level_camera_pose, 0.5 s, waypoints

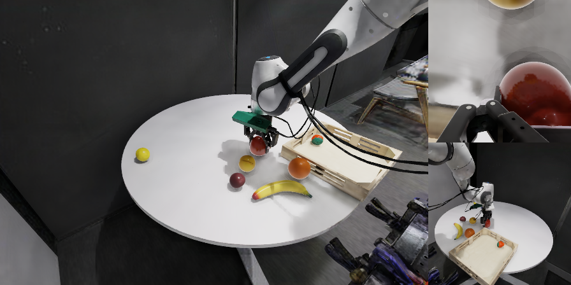R 159 511 686, 0 100 0, -72 0 69, 70. Camera 533, -2 57 82, 100 4 0
R540628422500600500428500569070

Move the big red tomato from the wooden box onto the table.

R540628421500600500428500569088
